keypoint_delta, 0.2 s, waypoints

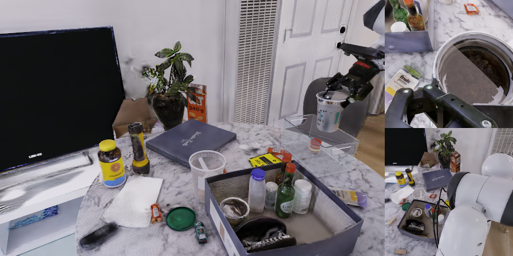R 470 338 836, -68 71 -18, -24 2 97, 87. Camera 596, -1 45 89, 100 3 0

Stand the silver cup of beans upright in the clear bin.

R505505511501502497496498505
